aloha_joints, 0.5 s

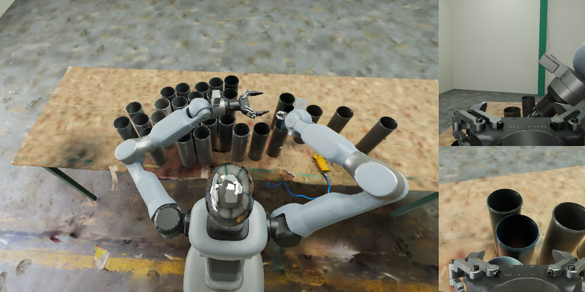R joints -73 -51 49 111 166 -17 43, 563 -307 305, 68 -16 -72, -23 -97 0, 102. L joints 149 52 -138 -96 -88 18 21, 514 -156 457, 20 -98 -2, -98 -20 -6, 103. Camera -198 14 1224, 53 3 -85, 4 -100 -1
[2.605, 0.906, -2.405, -1.677, -1.541, 0.309, 0.371, 0.99, -1.274, -0.883, 0.863, 1.946, 2.904, -0.296, 0.751, 0.99]

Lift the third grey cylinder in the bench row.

[2.605, 0.906, -2.405, -1.677, -1.541, 0.309, 0.371, 1.00, -1.399, -0.817, 1.029, 1.896, 2.908, -0.278, 0.925, 1.00]
